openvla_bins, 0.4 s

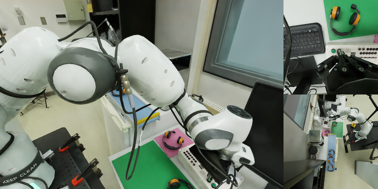R 292 347 585, 1 87 49, -40 -45 80, 0. Camera 697, -1 -87 -50

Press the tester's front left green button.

128 129 128 128 129 128 1
